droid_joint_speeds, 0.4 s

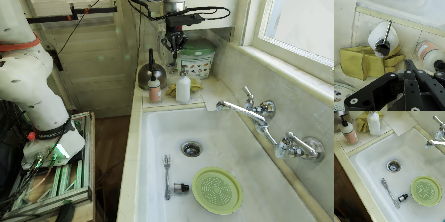R joints -4 2 18 -117 1 121 -77, 544 145 253, 1 2 -100, -100 -2 -1, 0. Camera 245 -604 509, 25 77 -58, 94 -34 -5

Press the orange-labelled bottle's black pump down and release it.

[0.05, -0.26, 0.11, -0.29, 0.08, 0.04, 0.10, 1.00]
